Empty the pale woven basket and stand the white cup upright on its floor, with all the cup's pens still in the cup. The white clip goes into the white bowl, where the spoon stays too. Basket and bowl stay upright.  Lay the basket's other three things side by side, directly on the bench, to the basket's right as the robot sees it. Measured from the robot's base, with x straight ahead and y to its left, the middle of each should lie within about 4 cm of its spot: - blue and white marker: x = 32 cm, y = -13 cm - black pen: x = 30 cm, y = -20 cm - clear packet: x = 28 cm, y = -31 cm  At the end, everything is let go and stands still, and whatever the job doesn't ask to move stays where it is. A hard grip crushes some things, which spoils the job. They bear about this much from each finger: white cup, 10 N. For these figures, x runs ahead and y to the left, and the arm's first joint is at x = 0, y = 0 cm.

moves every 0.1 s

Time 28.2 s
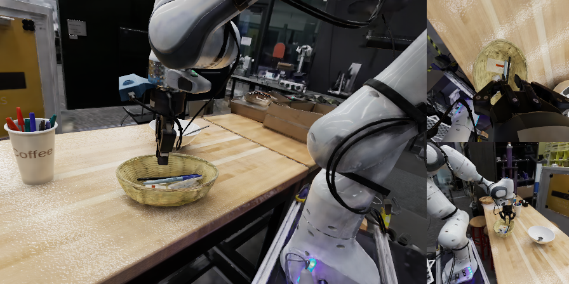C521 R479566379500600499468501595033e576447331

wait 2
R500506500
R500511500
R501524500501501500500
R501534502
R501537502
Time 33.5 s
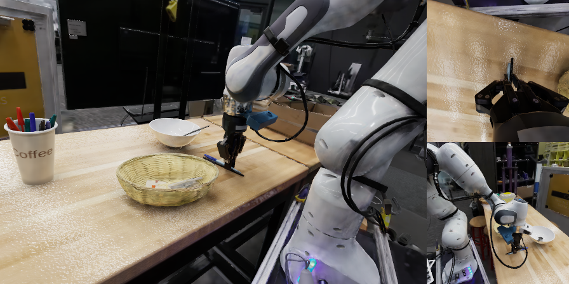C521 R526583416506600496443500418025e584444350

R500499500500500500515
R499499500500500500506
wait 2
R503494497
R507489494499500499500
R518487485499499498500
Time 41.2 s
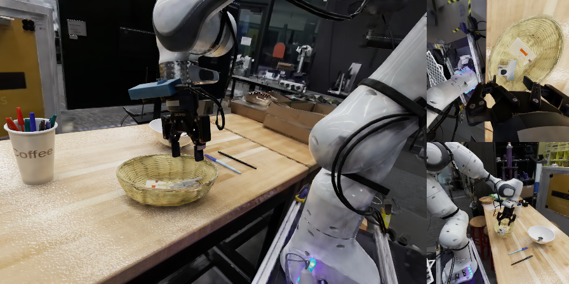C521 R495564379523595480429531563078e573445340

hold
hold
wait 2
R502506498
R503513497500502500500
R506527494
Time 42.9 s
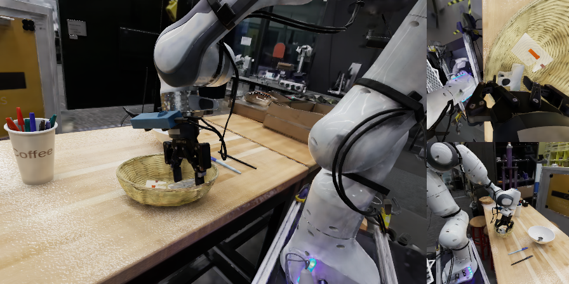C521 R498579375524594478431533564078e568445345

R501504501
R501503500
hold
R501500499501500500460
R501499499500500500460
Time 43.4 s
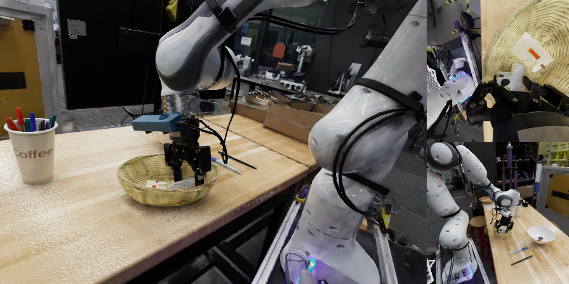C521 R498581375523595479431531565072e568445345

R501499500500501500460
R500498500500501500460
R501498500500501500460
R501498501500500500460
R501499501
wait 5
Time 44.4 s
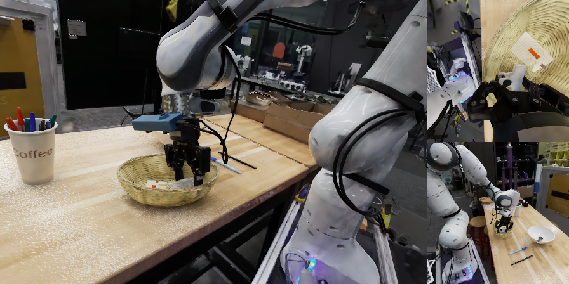C521 R498580376523595479431531565067e569445344

R500491500
R500483500
R500463501500500500490
R499445502500501500490
R491438522500503500490
R485438542500505501490
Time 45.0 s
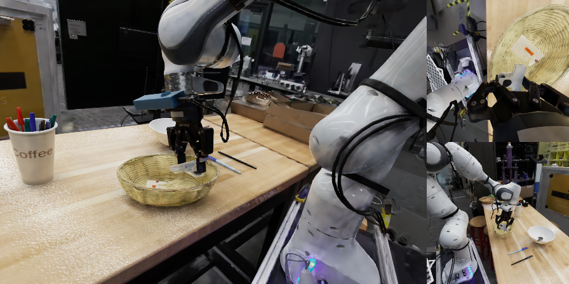C521 R498567378522595479432530567067e574445340

R480457564500506500490
R479475580499506498490
R477492588497505497490
R473502591496504496490
R470507592495504496490
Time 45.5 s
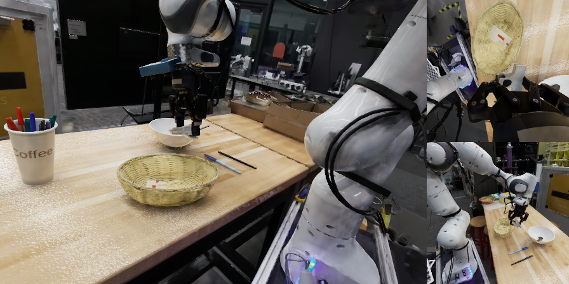C521 R491556405518596480438526573067e568445350

R468508593495504497490
R467509593495505497490
R468510593496506497490
R472523581496506497490
R475536569497505497490
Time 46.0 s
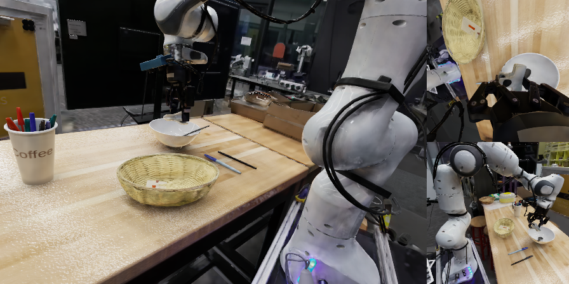C521 R482559435516596477442528577067e555449375

R483544546497503496490
R488545528497502497490
R491538517
R494530512
R496519511
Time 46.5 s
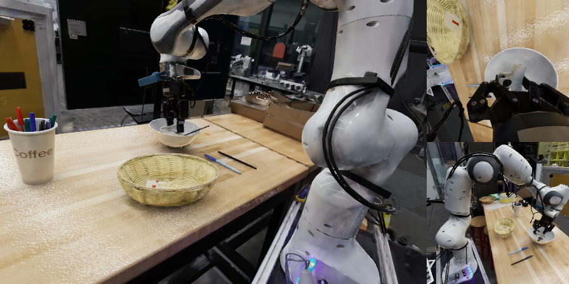C521 R479571441517595473444532577067e549455387

R497512510
R497508510
R497507510
R497507510
R497507510
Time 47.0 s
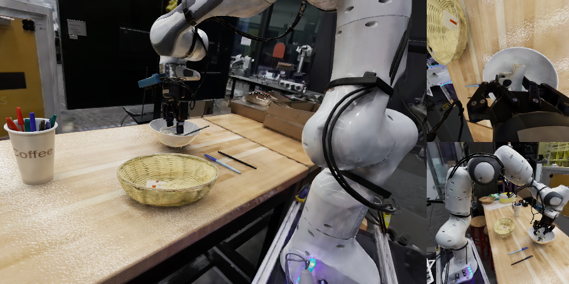C521 R479572442517595473445532577067e549456388

R497507508501500499514
R497506506501500499513
R498504503500500499513
R499501501500500500508
hold
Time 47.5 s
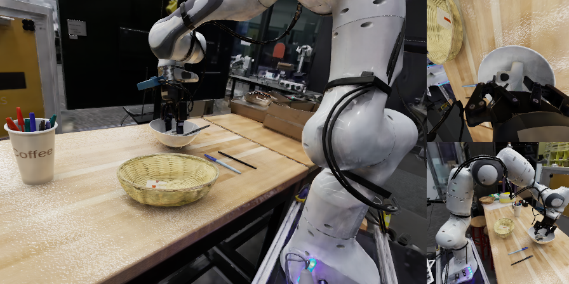C521 R478574444518595474445531577080e547457390

R501498499
R501498498
R501498498
R501498498
R501498498
R501498498
R502498498
R502498498
R502498498
R502499498
R502499498
R502500498
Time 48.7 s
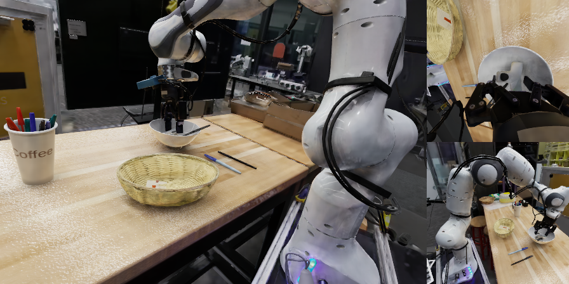C521 R477574444518595475445531577080e547457390

R502500498
R502501498
R501500499
R501500499
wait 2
R499492502
R497485504
R495467504500498501500
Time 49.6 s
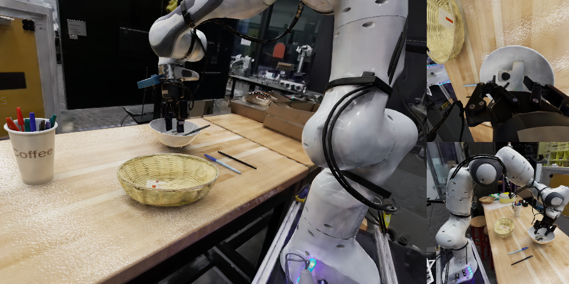C521 R478572444519595475445531577080e548456388

R492452505500496501500
R492457478501487504500
R494469450502478507500
R498484426503470509500
R503495413504466509500
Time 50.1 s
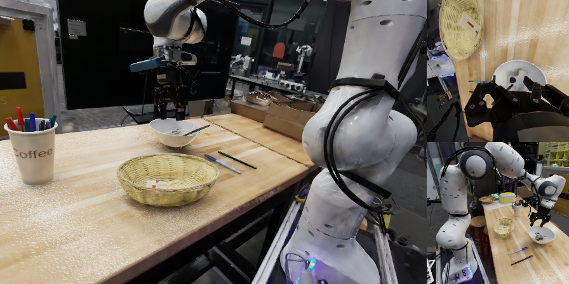C521 R475560435518596478431528567080e551451379

R507499411506466510487
R510500412506467511487
R511500415506467511489
R511500417507467512500
R510502418507465513500
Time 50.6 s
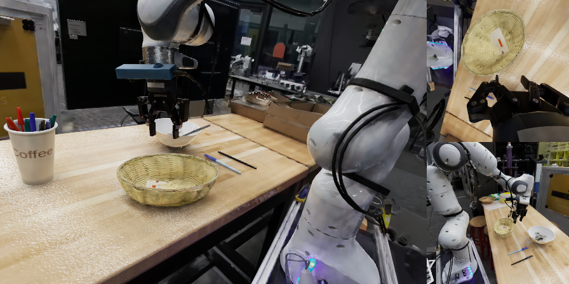C521 R477560397514599490406516529067e565445353

R508503419507463514500
R507507426507467512500
R506511433506472511500
R503512450505479509500
R501512465503484507500
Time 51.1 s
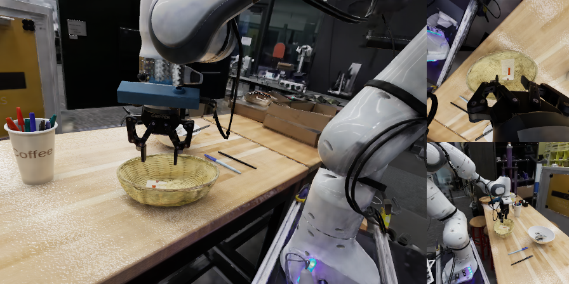C521 R480564369505600499400505494067e579446337

R498507482502490505500
R495503492500494504500
R493499497499497504500
R491498498499498503500
R491497498499498503500
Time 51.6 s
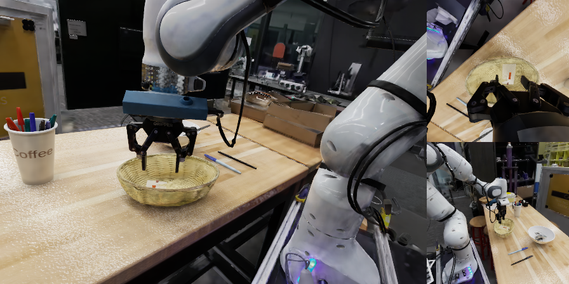C521 R481566366503600501401503489067e582446335

R492497499500498503500
R493498498
R495498498
R497499498
R498499499
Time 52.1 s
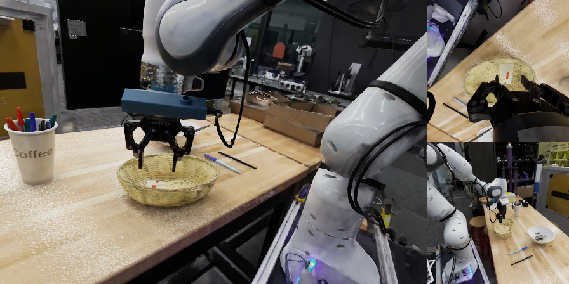C521 R480566366500600501401500487067e582446335

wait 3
R499506500
R499513500
R499528500
R500542500
R502546499
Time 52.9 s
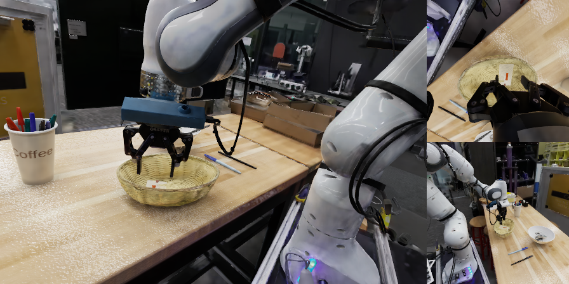C521 R479571366499600501401499487067e579446337

R503543499
R502534500
R502527502
R501518502
R501512503
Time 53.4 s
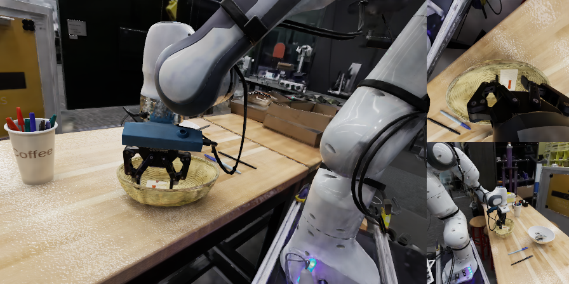C521 R479581365499600499401499486067e572445342

R501507503
R502505503
R502505503
R502505503
R502504503
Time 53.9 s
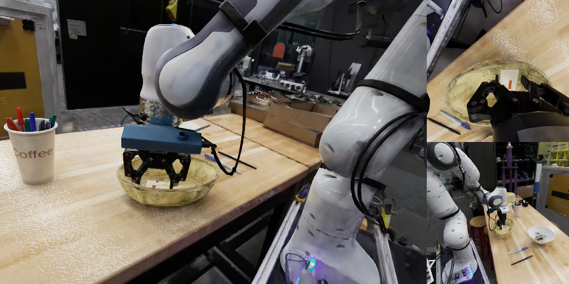C521 R479582366500600500401500487067e571445343

R501503502
R501502501500500499460
R500501500500500499460
R500500500499500500460
R499499500499500500460
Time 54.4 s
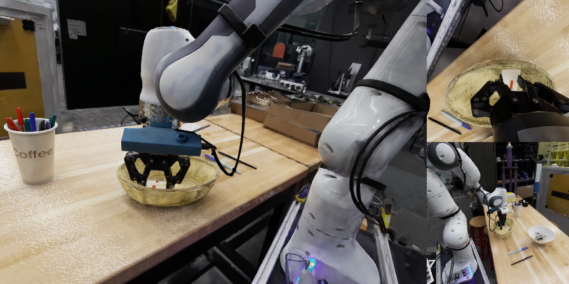C521 R480583366501600501401501487044e570445343

R499499500499500500460
R500499499499500500460
R500499499499500500460
R500491499499500500460
R500482499
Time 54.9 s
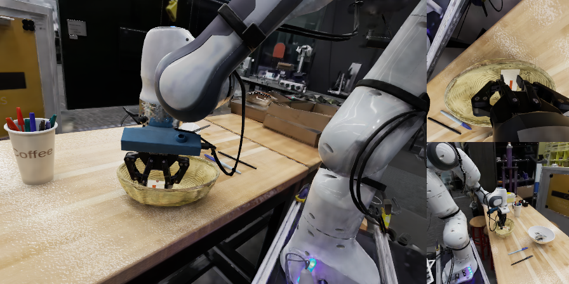C521 R480582367500600501401500487042e571445342

R503461502500496500490
R506441505500493500490
R522436521500487501490
R538439536500483502490
R554458549500482502490
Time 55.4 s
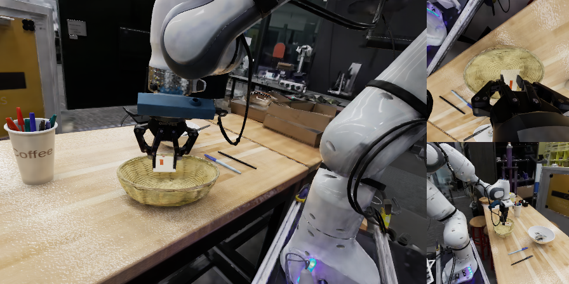C521 R484566375501600500403501477042e582446337

R563475557501481502490
R569490561501482501490
R570497562501482501490
R569499562501482501490
R567499562501482501490
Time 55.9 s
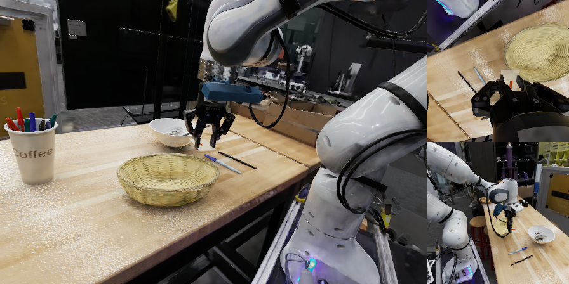C521 R504562398500600501409500460042e593449332

R566498561501482501490
R564498561501482501490
R562498562502482501490
R560499563502482501490
R558499565502482501490
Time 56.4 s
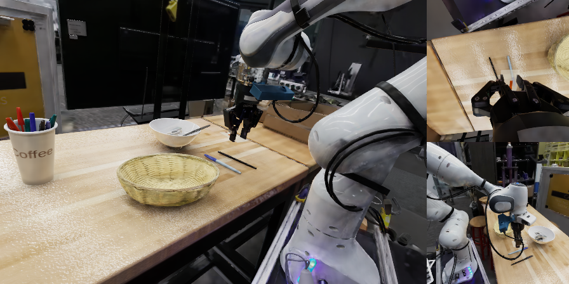C521 R531562425498600502419500441041e594449333

R557499568501482500490
R555507570501480500490
R555515571501479500490
R544536559500479499490
R534553548500480498490
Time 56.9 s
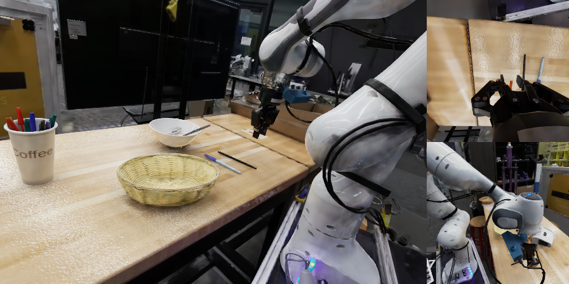C521 R552566447495600503434499425041e590446345

R519556531500485497490
R506552518500489498490
R497539511500493499490
R493528507500496500490
R494515505
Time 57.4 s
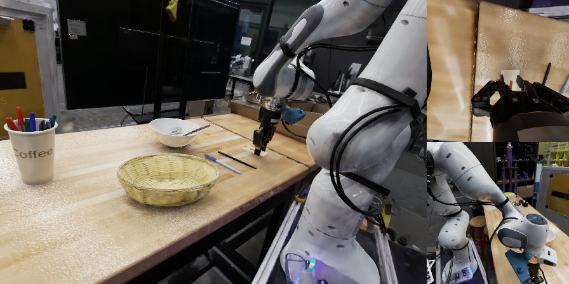C521 R556582452498600502442501419041e581444362

R494506505
R495500505501498502490
R495498505501498502490
R495498504501498502490
R494498504501498502490
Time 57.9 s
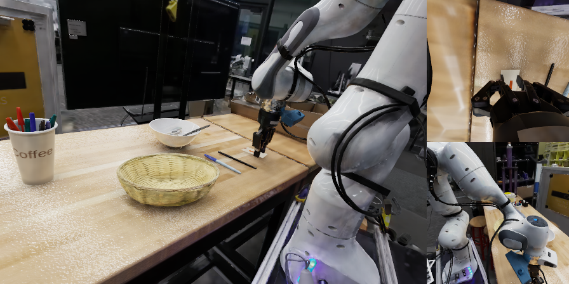C521 R556584453498600502442501418041e579444364

R495498503501499502519
R496499502501499501519
R498499501500499501519
R500500500500500500513
R500500500500500500505
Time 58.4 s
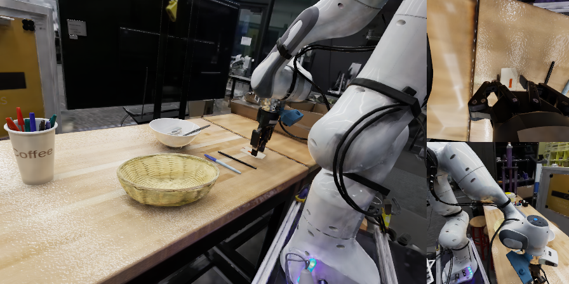C521 R554584453497600503443500418060e580444364

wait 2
R500491499
R500482499
R494460496495504498500
R489441491489508496500
R474427484485512494500
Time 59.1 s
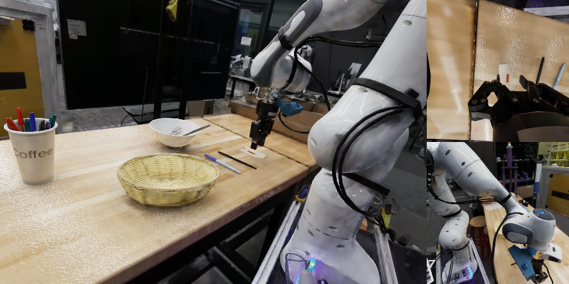C521 R552575453498600496441496420060e581444361

R463422479482515492500
R445438471479518490500
R431456465476520489500
R423478462475519488500
R420493464475518487500
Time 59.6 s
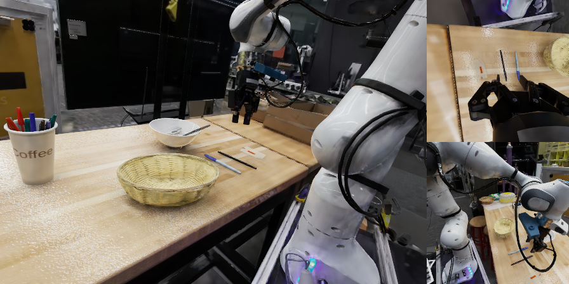C521 R528554440502596471425482436060e577444361

R420502466476518486528
R420504468476518486528
R420503468477517486526
R420501469477517487517
R420499469477517487509
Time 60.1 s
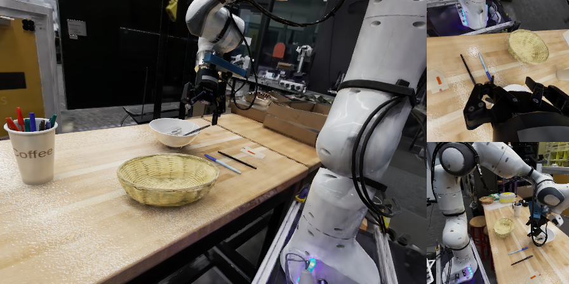C521 R497555425503583444412475459088e558448375

R419498468477517487500
R419498468477516487500
R418498468478516487500
R418499468478516487500
R418499468477516486500
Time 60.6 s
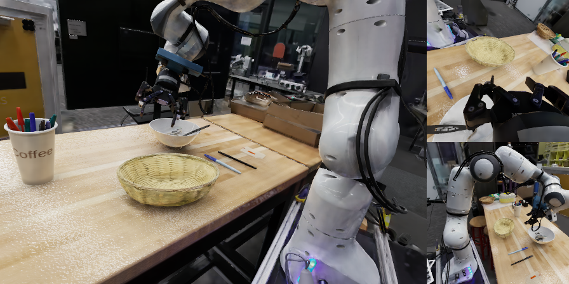C521 R465554410496565424404476485088e541458385

R418499468477515486500
R418500469476515487500
R419505469476515487500
R419509469475515486500
R426517471477514487500
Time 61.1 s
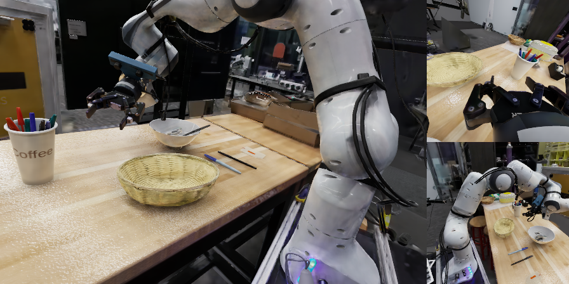C521 R433556395485541410401486510088e527472392

R431522474478512488500
R447523482483510490500
R459521490487508491500
R476512498492505493500
R487503503496503494500
